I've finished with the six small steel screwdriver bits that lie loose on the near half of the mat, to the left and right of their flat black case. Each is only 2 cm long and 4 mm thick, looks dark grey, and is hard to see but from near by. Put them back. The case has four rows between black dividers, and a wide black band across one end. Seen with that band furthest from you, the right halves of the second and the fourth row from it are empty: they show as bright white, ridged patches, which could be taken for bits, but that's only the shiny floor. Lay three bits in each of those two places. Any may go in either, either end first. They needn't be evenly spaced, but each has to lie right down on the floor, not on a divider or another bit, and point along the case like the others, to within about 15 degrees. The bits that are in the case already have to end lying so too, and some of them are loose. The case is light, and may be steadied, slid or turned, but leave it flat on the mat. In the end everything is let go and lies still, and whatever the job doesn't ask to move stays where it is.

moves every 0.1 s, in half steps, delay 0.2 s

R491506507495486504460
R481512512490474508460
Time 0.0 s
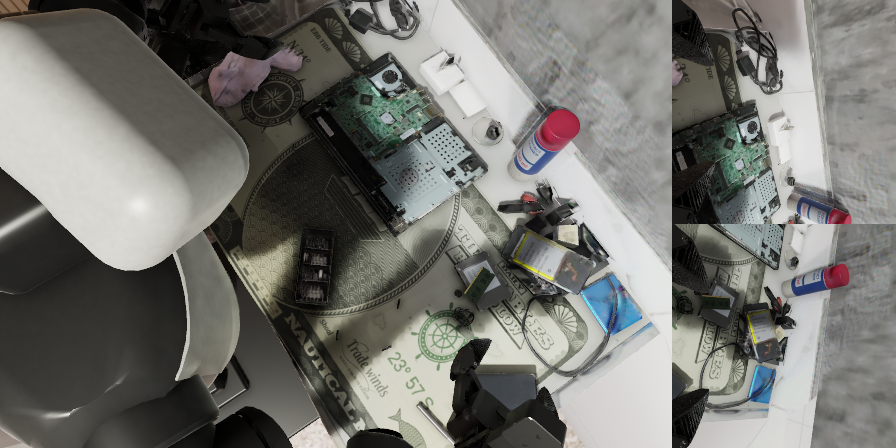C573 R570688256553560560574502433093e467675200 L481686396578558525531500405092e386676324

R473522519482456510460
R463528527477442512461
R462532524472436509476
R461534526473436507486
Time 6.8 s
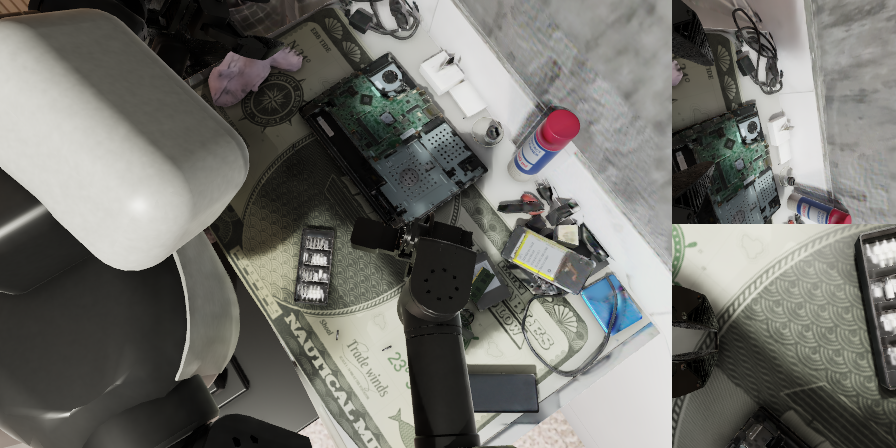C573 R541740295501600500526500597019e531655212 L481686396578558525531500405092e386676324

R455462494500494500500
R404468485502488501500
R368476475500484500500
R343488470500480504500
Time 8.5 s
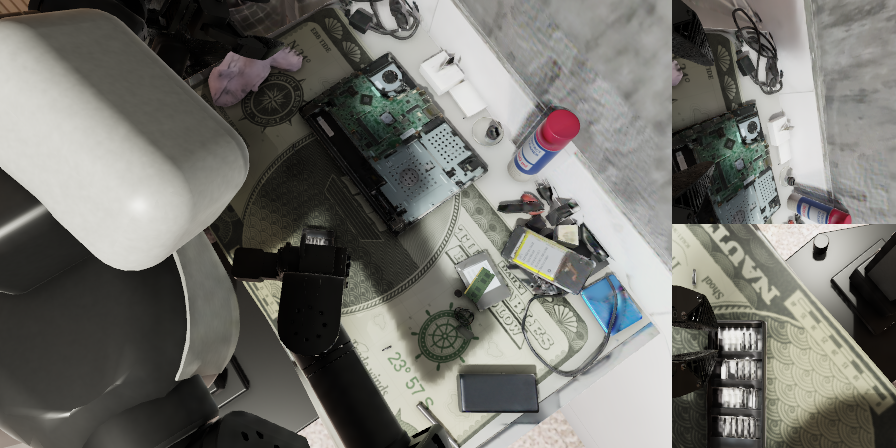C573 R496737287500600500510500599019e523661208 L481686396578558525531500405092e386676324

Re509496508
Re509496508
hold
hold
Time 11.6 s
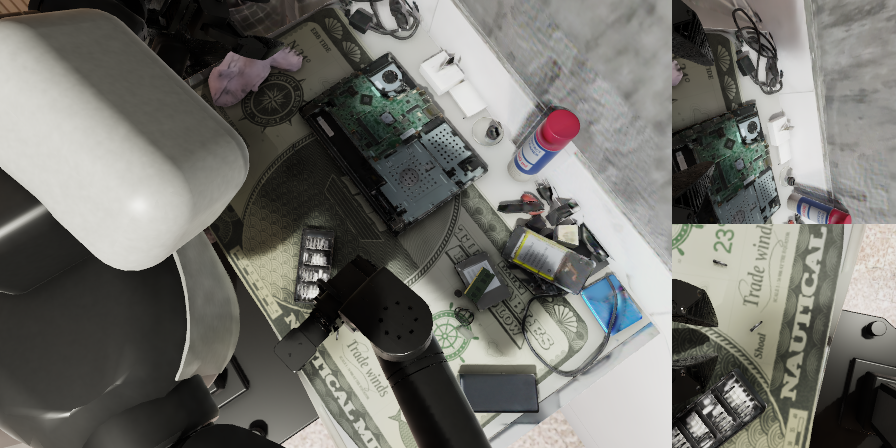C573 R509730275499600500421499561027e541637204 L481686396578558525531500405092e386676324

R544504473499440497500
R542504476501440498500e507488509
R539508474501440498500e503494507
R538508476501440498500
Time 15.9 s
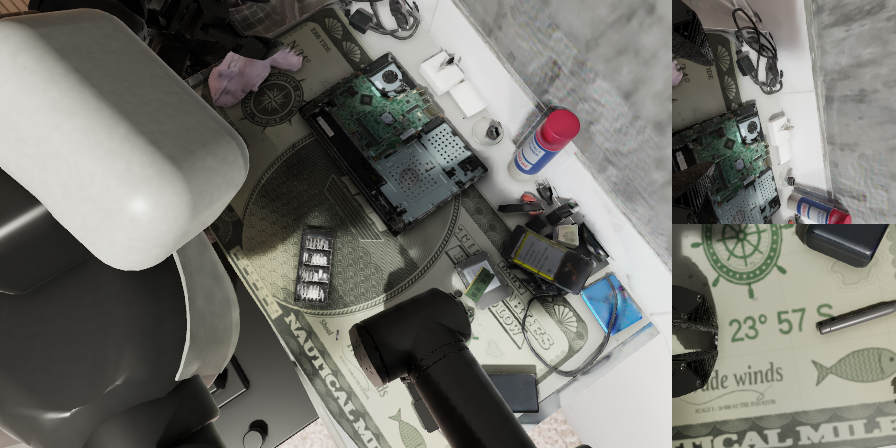C573 R526738261499600499408499460019e546626208 L481686396578558525531500405092e386676324

R467482536503566499500e492528505
R464488537502572501500e493522503
R467490532498572499500
R465494528498570499500
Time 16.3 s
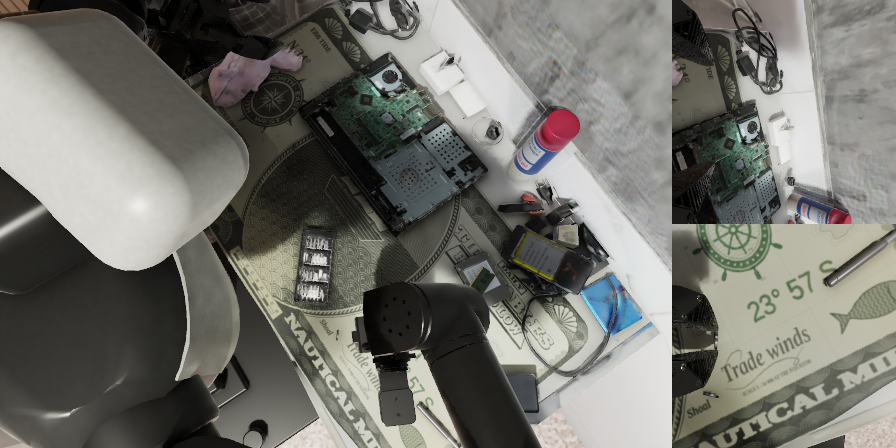C573 R519734267500600501400500501019e545630207 L481686396578558525531500405092e386676324

R463496527500570500500
R460496525500568500500
R458496524499568502500
R454498526501568503500
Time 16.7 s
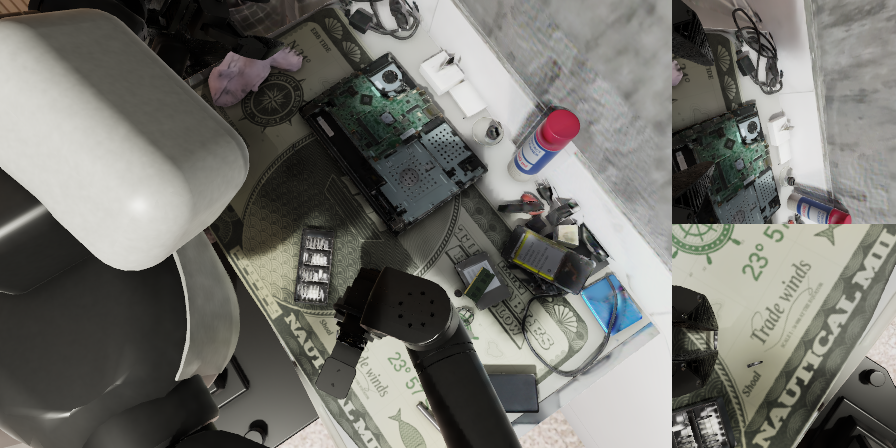C573 R512732274501600500418501557019e541637205 L481686396578558525531500405092e386676324

R456498527502568501500e464552486
R450500526501566503500e459560494
R449500528501566503500
R450502529501568503500
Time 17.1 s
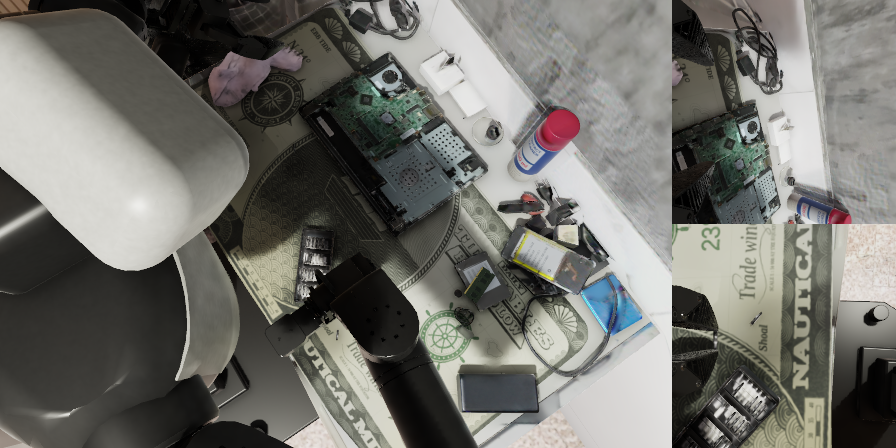C573 R505732279501600500452501588019e536645204 L481686396578558525531500405092e386676324

R449506530501568503500
R458508524501552503500
R465510519501538503500
R484512511500526500500
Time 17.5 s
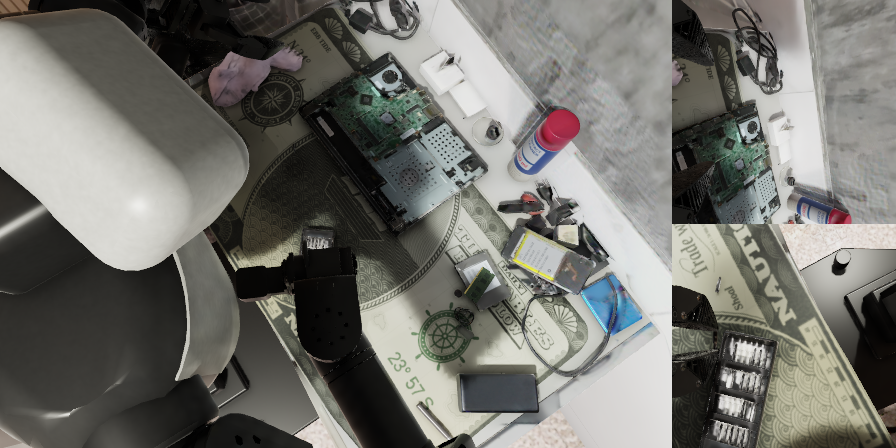C573 R497733285500600500496500600019e528657207 L481686396578558525531500405092e386676324

R487512506500514500500
R497508501500506500500e504500509
R498504499e509494508
R505498503
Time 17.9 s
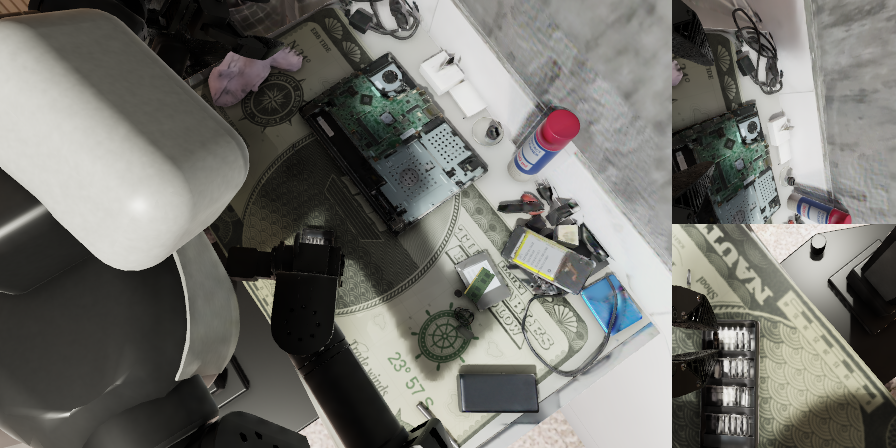C573 R494736286500600499509501600019e524661209 L481686396578558525531500405092e386676324

R503498502
hold
hold
hold
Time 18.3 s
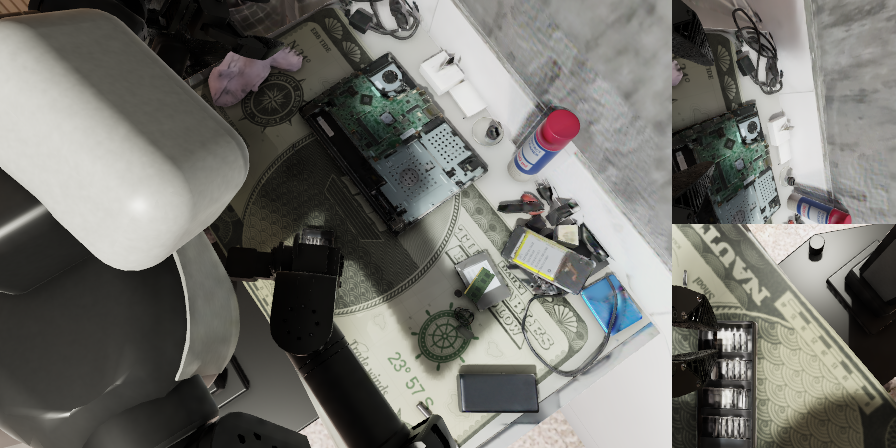C573 R494736287500600500509500600019e524661210 L481686396578558525531500405092e386676324

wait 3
R502504501
R503508499
R501510498
R502508497
R499506497e509494508
R499504497e509494508
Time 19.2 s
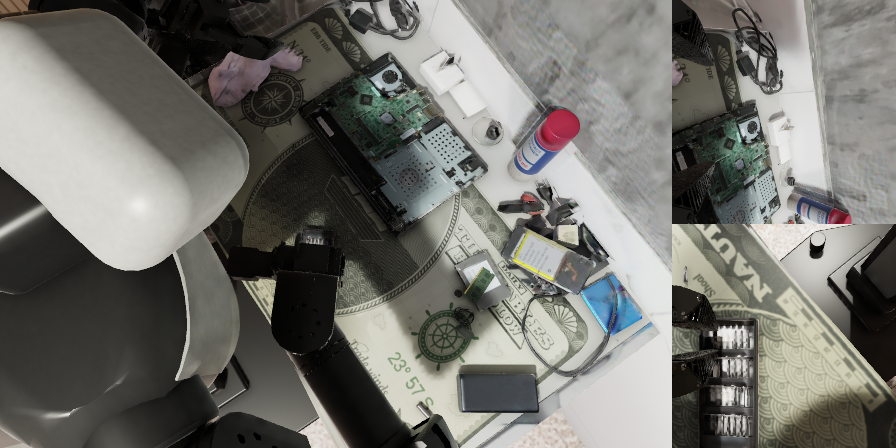C573 R495737287500600500509500600019e525661210 L481686396578558525531500405092e386676324

hold
hold
hold
R498500499500500500514
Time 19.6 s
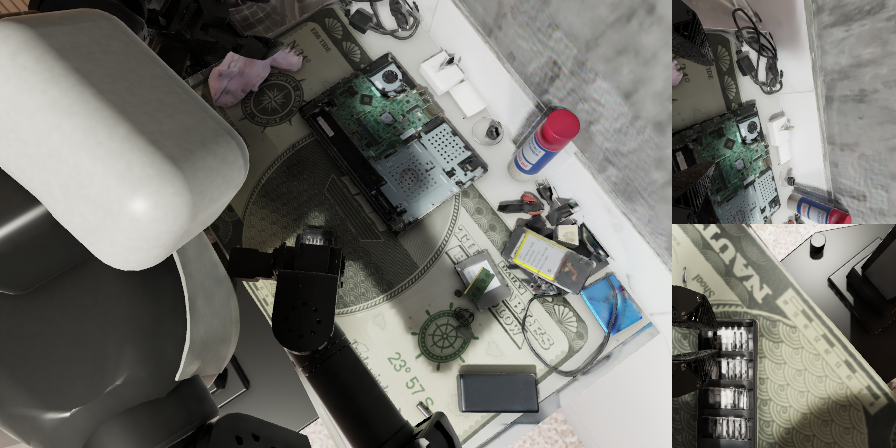C573 R495737287500600500509500600019e526660211 L481686396578558525531500405092e386676324

R498500499500500500508
R498500499500500500505
hold
hold
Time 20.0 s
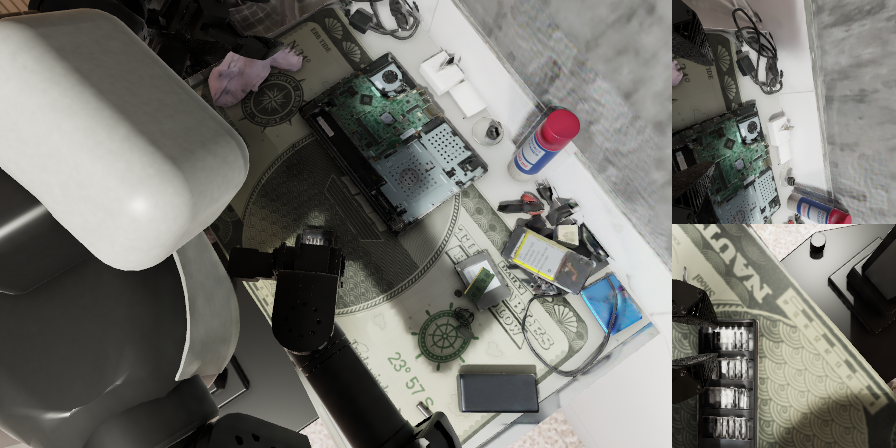C573 R495737287500600500509500600026e526660211 L481686396578558525531500405092e386676324

hold
R500490500
R500480500
R511470486
R523464469
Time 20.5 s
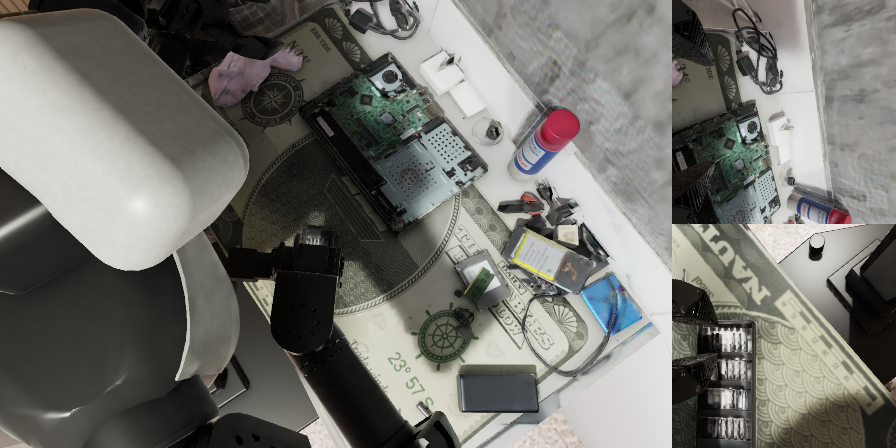C573 R494735286500600500509500600026e526659209 L481686396578558525531500405092e386676324

R540480433500498500500e528444430
R552498405e523424399
R548520415
R529532443
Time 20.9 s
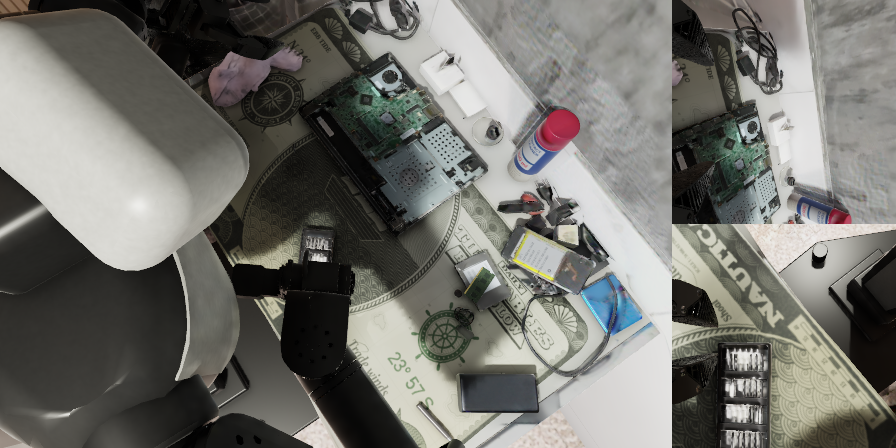C573 R500732274499600500508500600026e529652200 L481686396578558525531500405092e386676324

R512532472
R507528484
R502514497
R499506497
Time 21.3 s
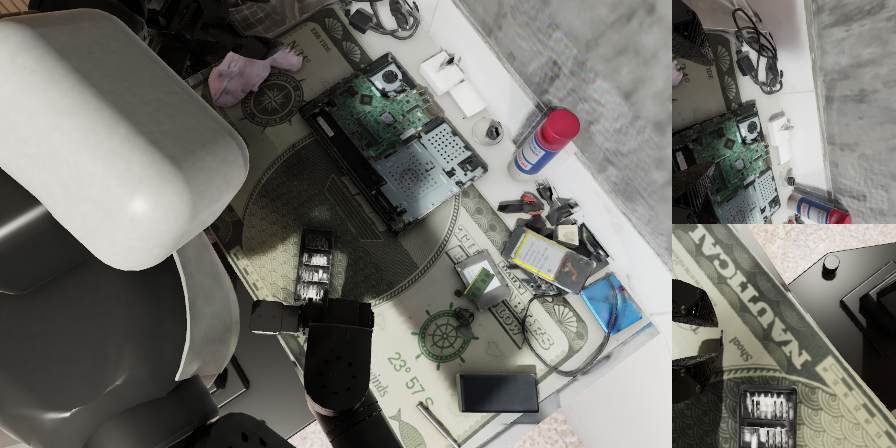C573 R504737267500600500508500600026e529646191 L481686396578558525531500405092e386676324

hold
hold
R498506499498508499507
R497510498498516499507
R494508499500512500505
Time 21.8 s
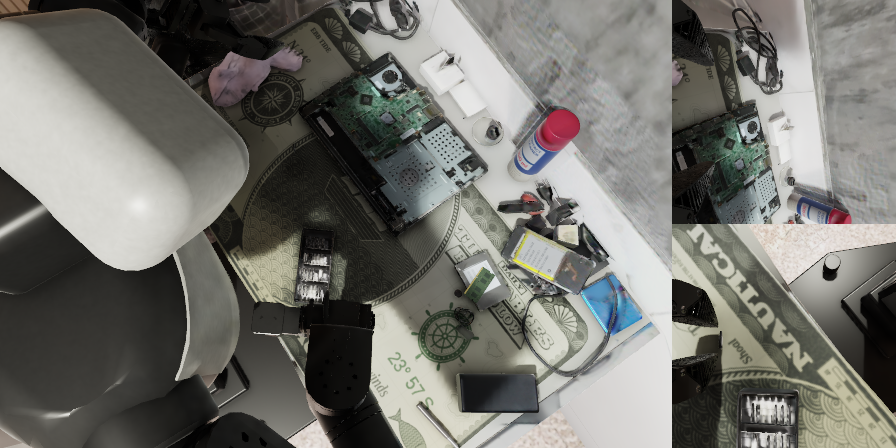C573 R505738267500600500510500599028e529646191 L481686396578558525531500405092e386676324

R497508498
R500510500
R502510501
R500508500
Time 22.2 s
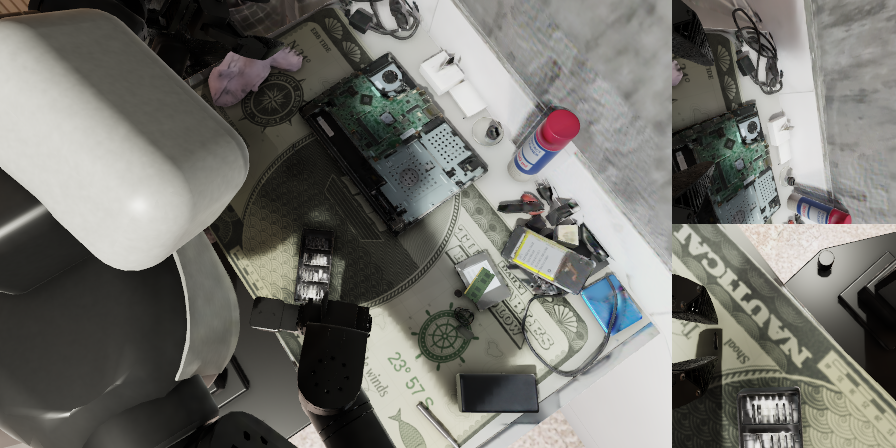C573 R504740266500600500516500599032e528648191 L481686396578558525531500405092e386676324

R500506500
R500506500
R500506500
R500500500
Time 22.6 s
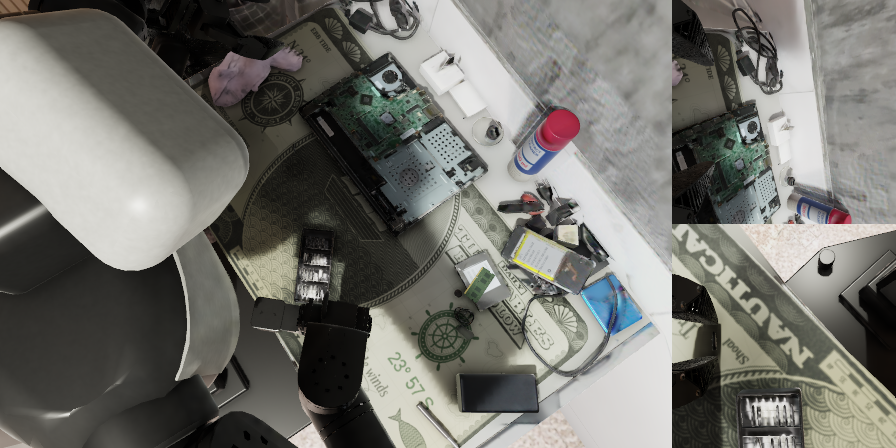C573 R504741267501600500516500599032e528648191 L481686396578558525531500405092e386676324

hold
R500498500
R500496500
hold
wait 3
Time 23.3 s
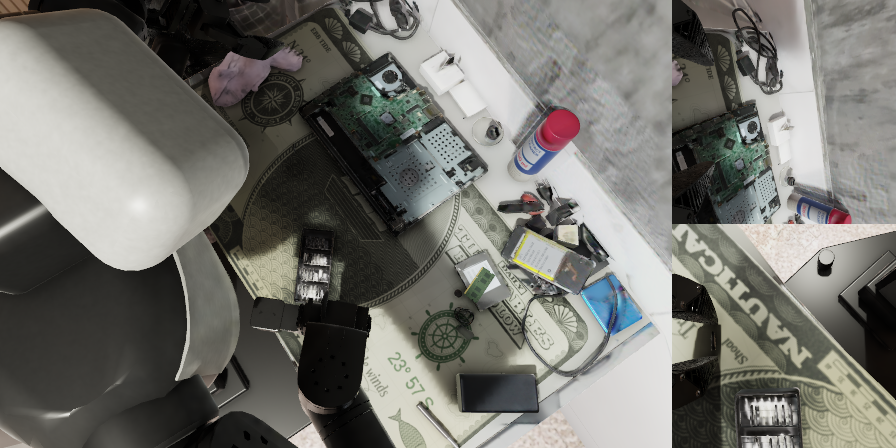C573 R504741267500600500516500599033e528648192 L481686396578558525531500405092e386676324

R503500499500500500481
R503500499500500500481
R503500502501500498485
R502500501501500498494
hold
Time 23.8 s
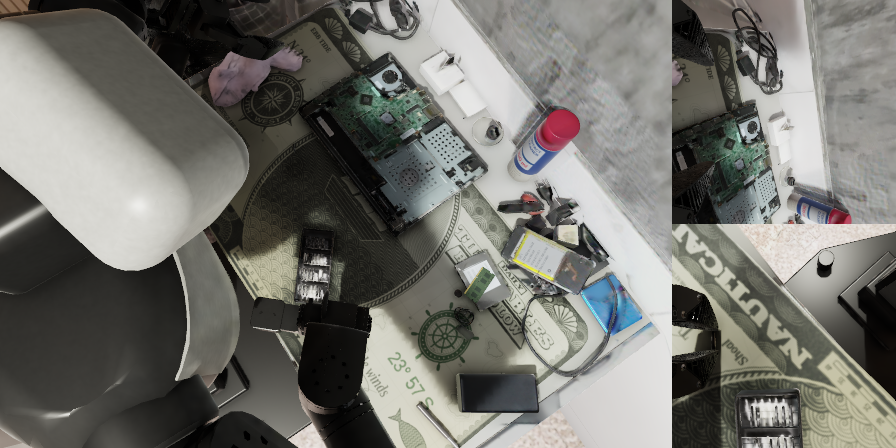C573 R504741267501600500516500599019e528648191 L481686396578558525531500405092e386676324

hold
hold
R498478499500500500506
R500456500
R493452519
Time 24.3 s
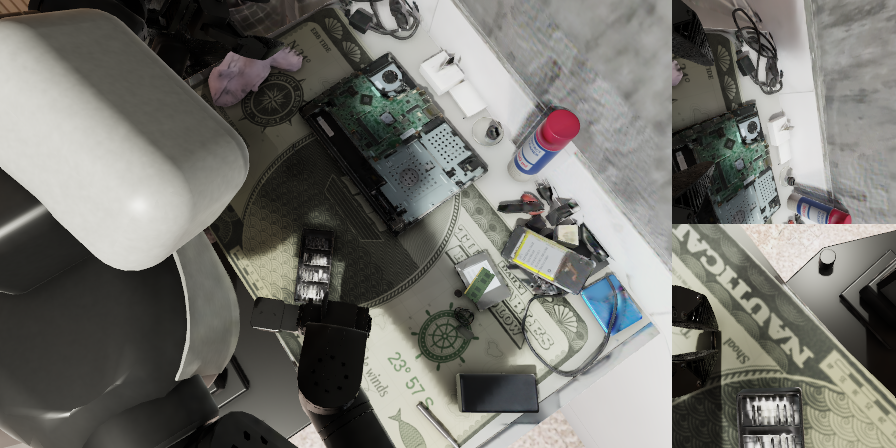C573 R503739266500600499516501599019e528648192 L481686396578558525531500405092e386676324

R487460537501498498500
R462474573502492501500
R448488599502490501500
R452506588503492499500
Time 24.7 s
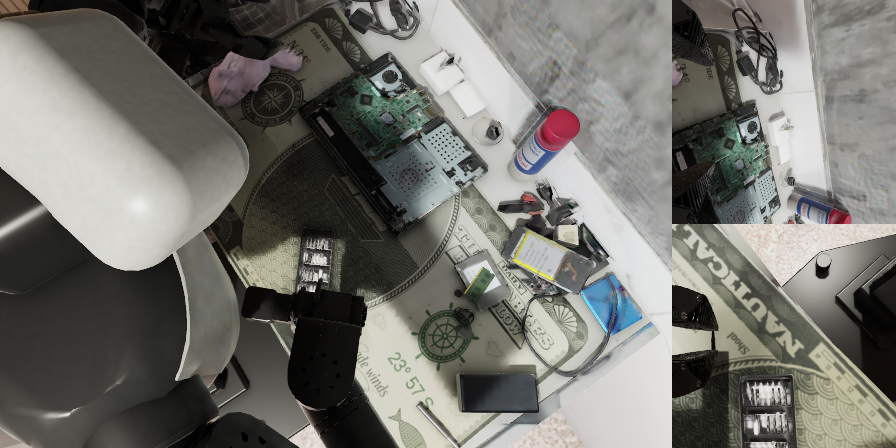C573 R500731273501600499514501599019e528651198 L481686396578558525531500405092e386676324

R468518562503494499500
R484524528
R494520515
R498514503e505498515
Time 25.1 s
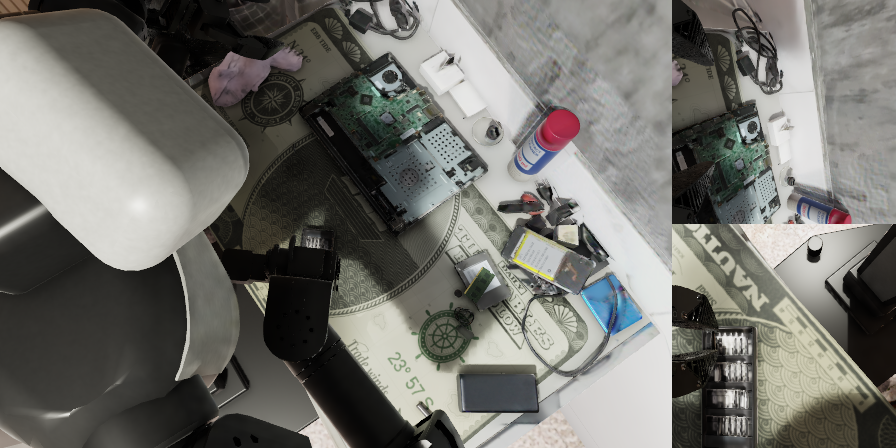C573 R492733287501600501509499600019e527659211 L481686396578558525531500405092e386676324

R496506502e507496511
hold
hold
hold
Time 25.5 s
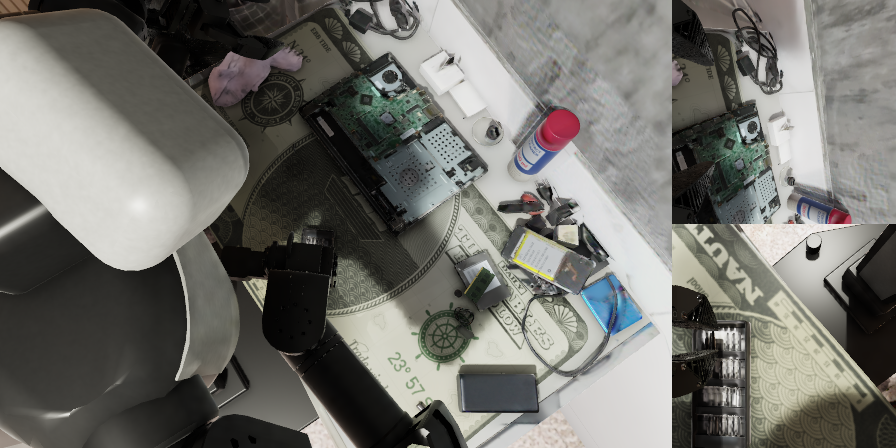C573 R492735287500600500509500600019e527659214 L481686396578558525531500405092e386676324

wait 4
R501504498
R501510498
R501510498
R498508496
R497506498e507496509
R495504497e507496509
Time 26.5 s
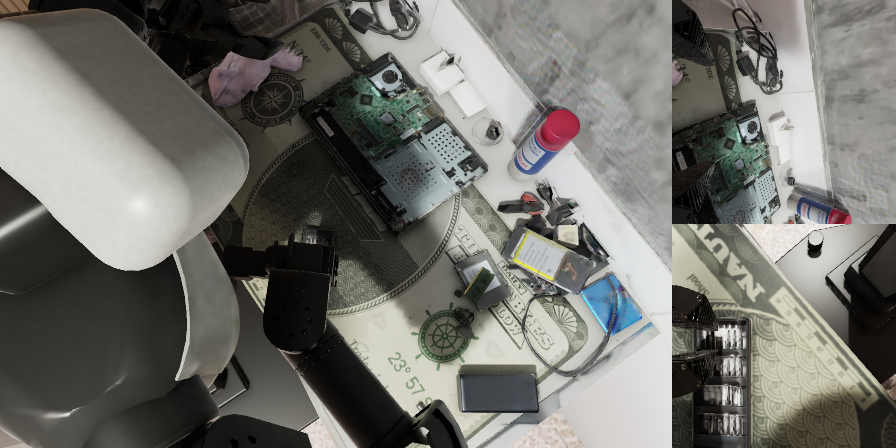C573 R493737287501600501510499600019e527659214 L481686396578558525531500405092e386676324

hold
hold
hold
hold
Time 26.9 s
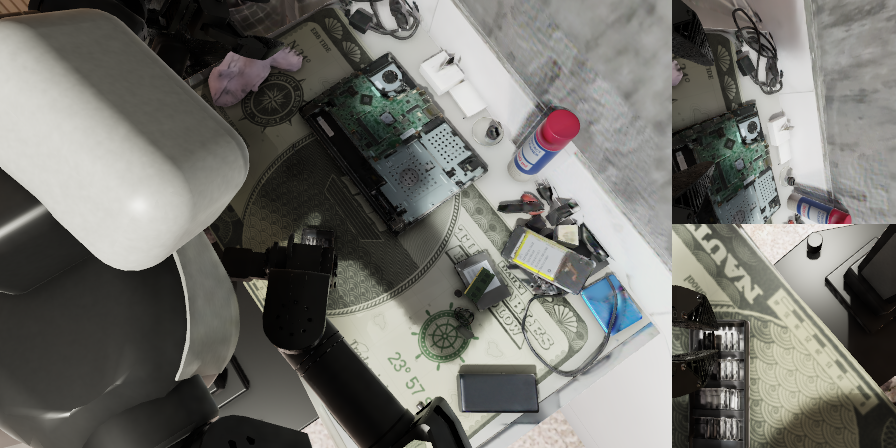C573 R492737287501600500509500600019e528659215 L481686396578558525531500405092e385676325

R500498500500500500514 L490508494499512506460
R500498500500500500508 L480516486496524514460
R500500500500500500505 L459532483497540524460
L450540475498554531465
Re510492511 L439548478502556536479
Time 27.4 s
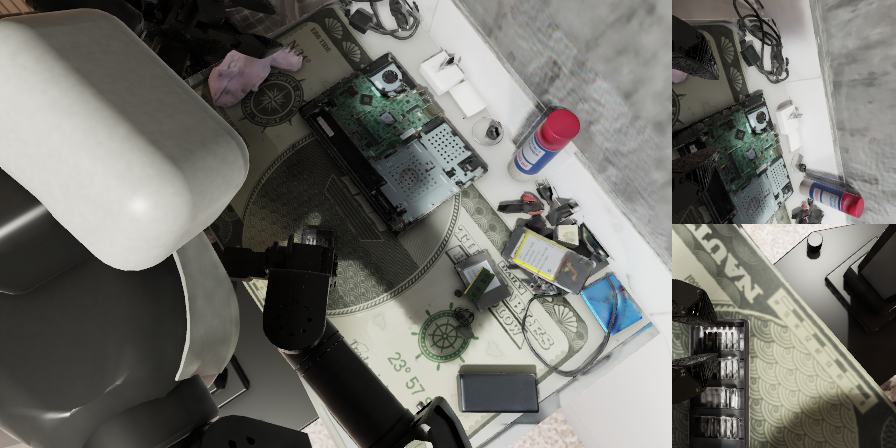C573 R492737287501600500509500600027e528658215 L478689392576564509512499401054e379671333

Re512490512 L442548477506556536488
R501488503 L443550475509556536500
R500480500 L443552471510558534500
R514464492 L441554470513558533500
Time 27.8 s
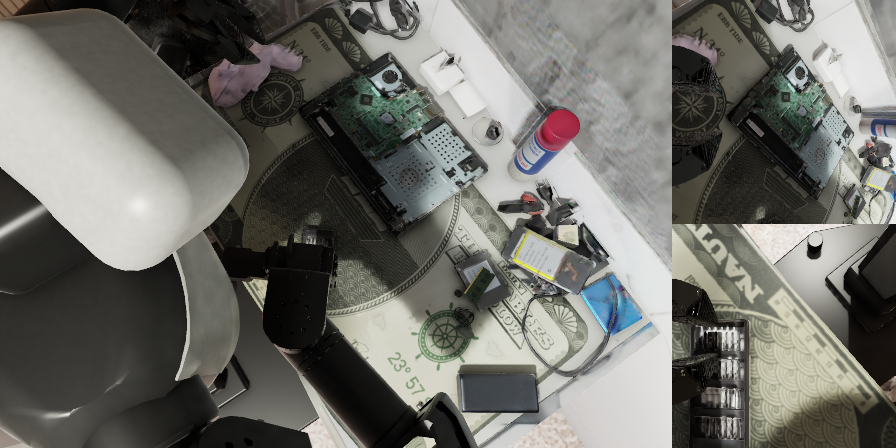C573 R492737287501600500509500600027e530657215 L467697386556581484471501404034e367657349

R530456481 L443556471517558531500
R565452453 L444558469519558527500
R590452430e538410404 L442560468520558528500
R609458423e525396387 L442562465522558525500
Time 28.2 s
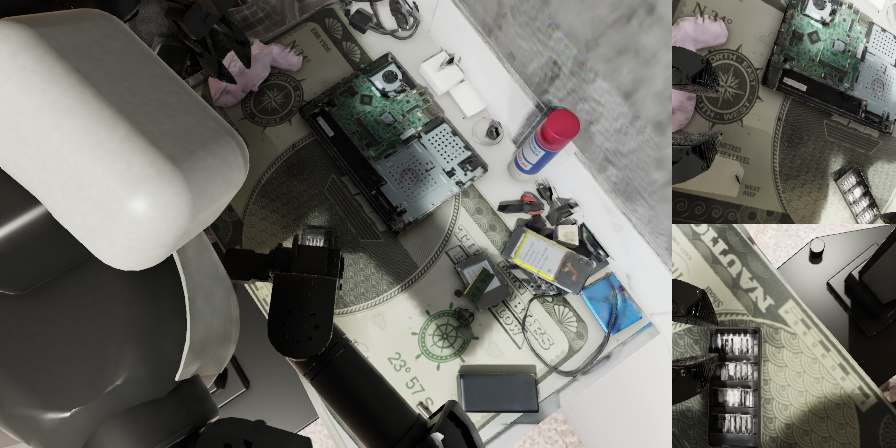C573 R497729282500600500508500600027e533650208 L456708381529593477434502425034e361644360

R611462424 L443566466524558522500
R613468420 L444576462526558518500
R613470420 L445582460528560516500
R593478437 L453578462518544513500
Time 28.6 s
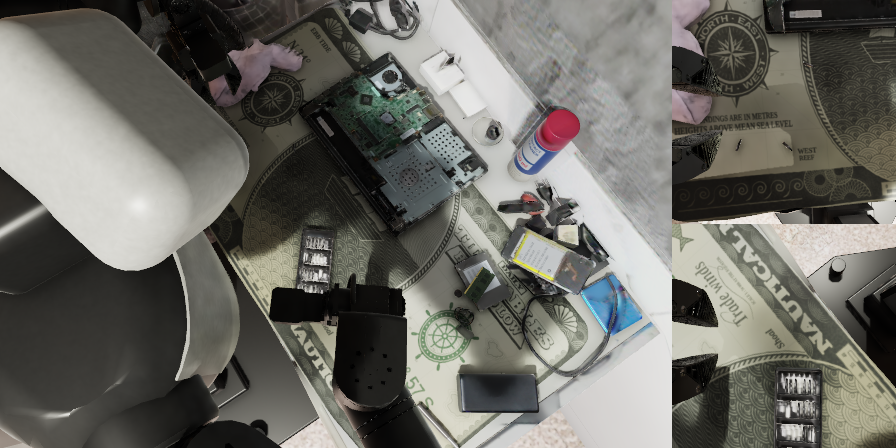C573 R518721266499600500507500600027e535632188 L446721376508599490409503458034e360634367

R573486452 L466570471511530509500
R545492471 L479552485506516506500
R532494482 L488534493501506503500
R515496495 L497516501
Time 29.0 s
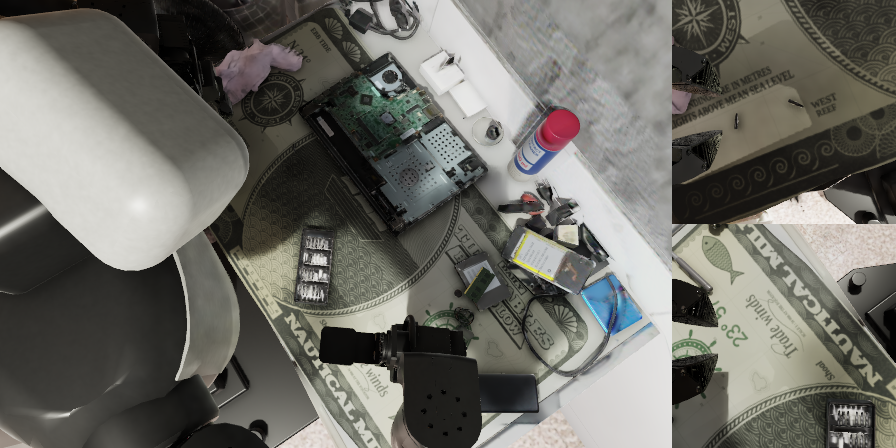C573 R532718255501600500508500600027e531620176 L439735371500600499402500481034e362630372

R505498499 L499506502
hold
hold
L498504499501502498500
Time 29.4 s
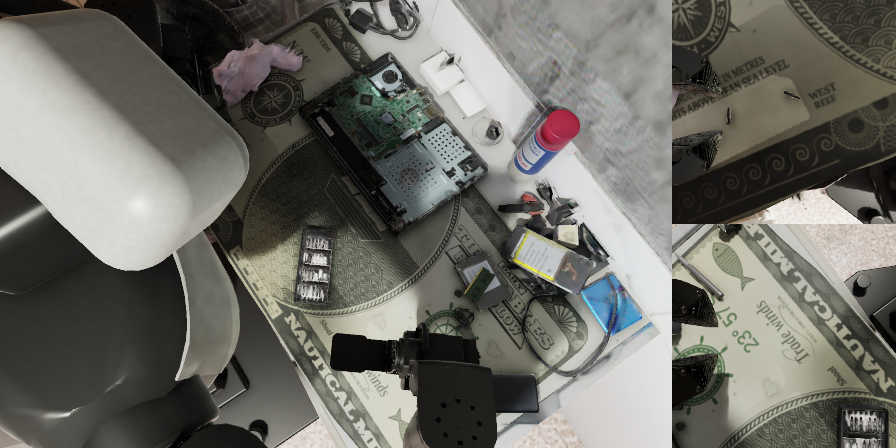C573 R534718254501600500508500600027e530618175 L439737371500600499402500482034e363631372

L499506495501504498500
L493508491502506501500
L495506492
L499508495
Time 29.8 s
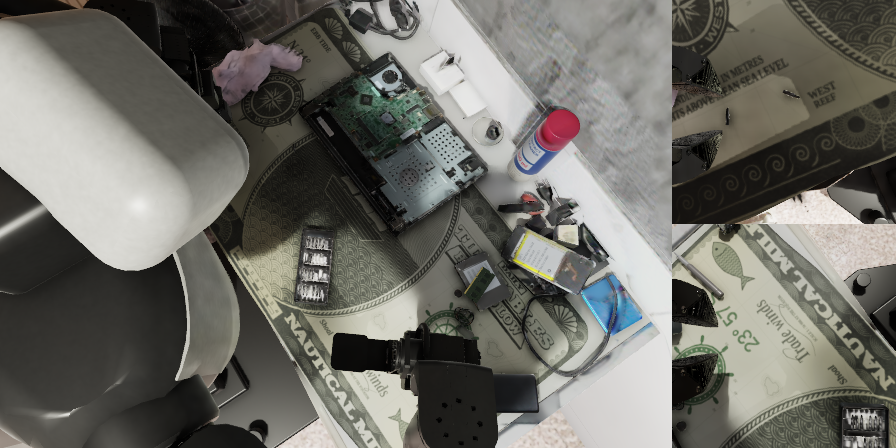C573 R534718254501600500509500600027e530618175 L438738370501600501401501484034e363631372

L502510497
L500508500
L500506500
L500506500
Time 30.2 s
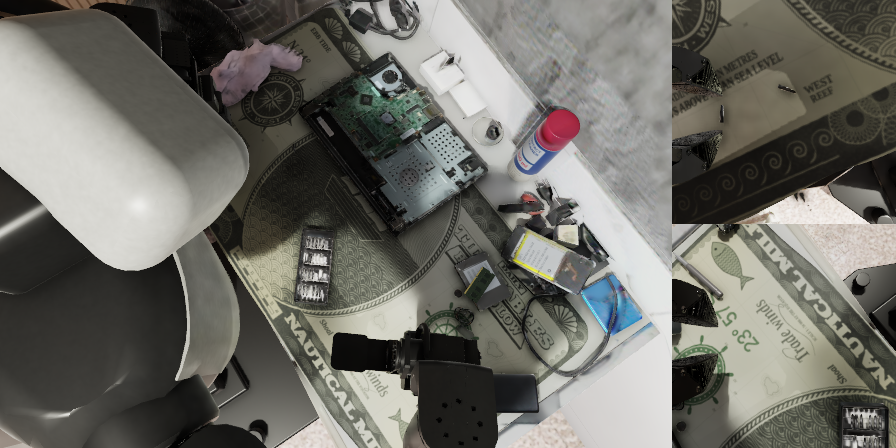C573 R534718254501600500509500600027e530618175 L438739370500600501401501485034e364631372

L501506498
L501506498
L501504498
L498504499
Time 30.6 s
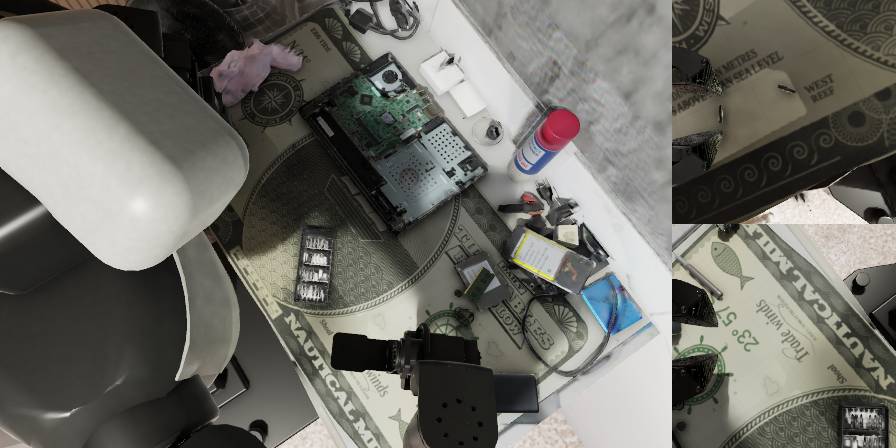C573 R534718254501600500509500600027e530618175 L438740370500600501401501485034e364632372

L500506500
L498506499
L499506497
L501506498
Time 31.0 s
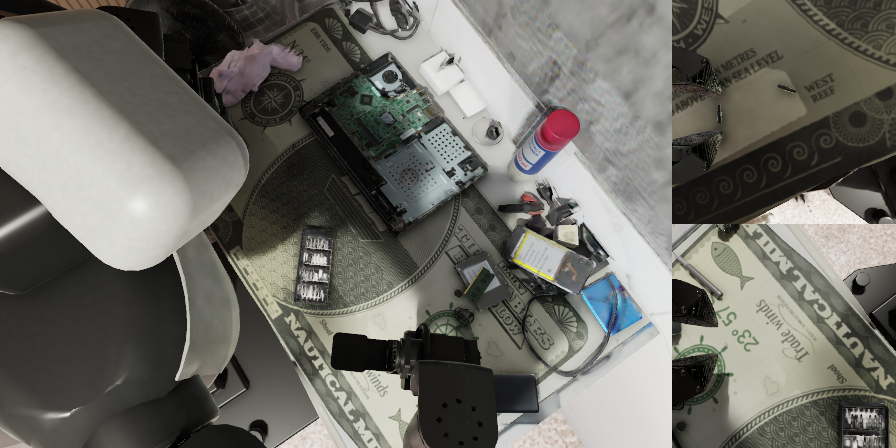C573 R534718254501600500509500600027e530618175 L438741370500600501401501485034e364632372

L500500500
L500500500
L500498500
hold
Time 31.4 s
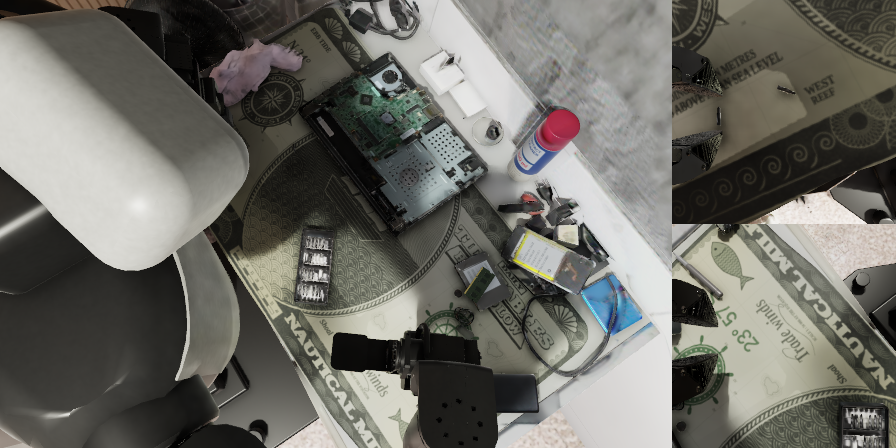C573 R534718254501600500509500600027e530618175 L439741370501600501401501485034e364633372

hold
L498500499500500500480
L498500499500500500480
L500500500500500500485
L500500500500500500494
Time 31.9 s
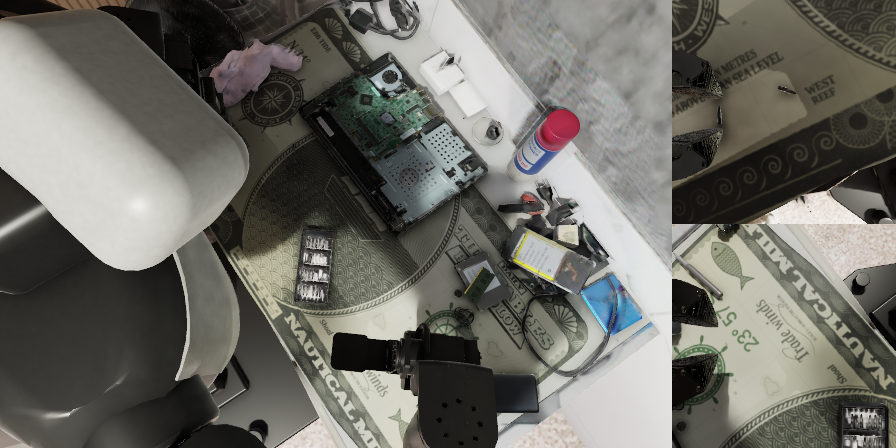C573 R534718254501600500509500600027e530618175 L439741370501600501401501485020e364633372

hold
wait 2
L498490499500500500506
L498480499
L518474481500516500500
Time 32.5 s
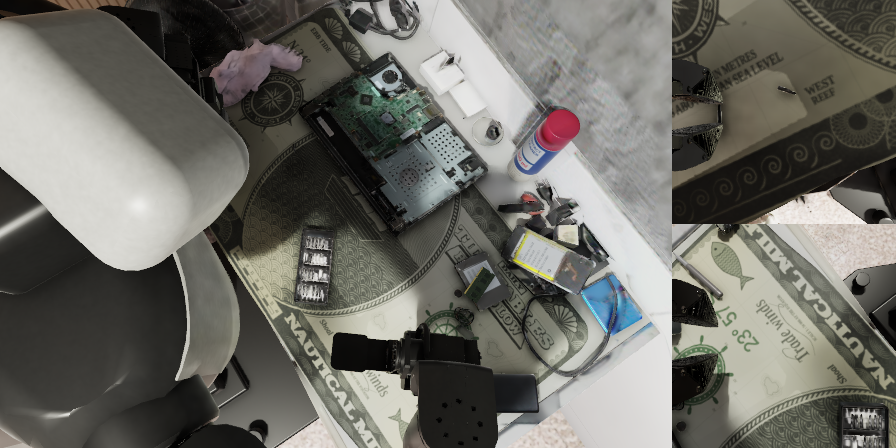C573 R534718254501600500509500600027e530618175 L438740370501600501401501485018e365632373

L533472464500528500500
L559474435500548500500
L576480415500564500500
L590484404498570496500
